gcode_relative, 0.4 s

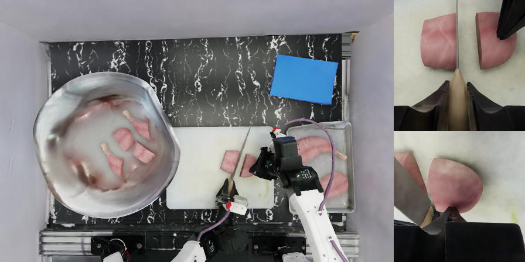R 306 -194 56, 5 29 -96, -30 -91 -29, 0. L 249 -115 40, 90 -27 -35, -30 -95 -3, 20. Camera 455 0 852, -2 1 -100, 0 -100 -1

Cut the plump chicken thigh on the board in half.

T1 G91 G1 X-0.1 Y-0.3 Z0.0 A0.0 B0.0 C0.0 S0.6
T2 G91 G1 X0.2 Y0.7 Z-0.6 A0.2 B-0.1 C-0.1 S0.0
